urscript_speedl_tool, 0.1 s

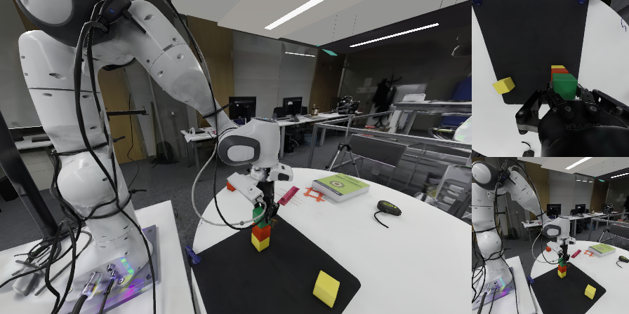R 81 400 424, 0 100 0, -51 0 86, 50. Camera 540, -1 37 93, 100 3 0

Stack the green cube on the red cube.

speedl(in_tool([0.000, 0.000, 0.021, 0.00, 0.00, 0.00]), a=5)
rq_move(208)
